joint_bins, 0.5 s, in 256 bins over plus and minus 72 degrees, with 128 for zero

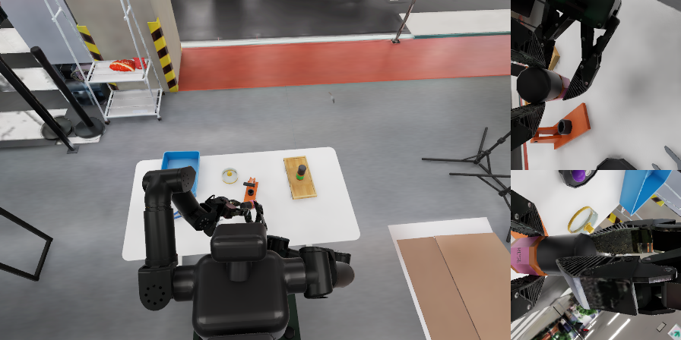R joints -16 -36 70 -111 -3 30 -55, 446 -53 99, 98 15 -10, 18 -71 68, 44. L joints -126 1 -170 -128 -42 43 -2, 415 -18 143, 39 -59 -71, 70 69 -19, 42. Camera -188 -29 1405, 54 -4 -84, -6 -100 1

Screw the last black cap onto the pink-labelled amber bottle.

128 128 128 128 128 128 128 0 126 129 131 141 35 94 85 0
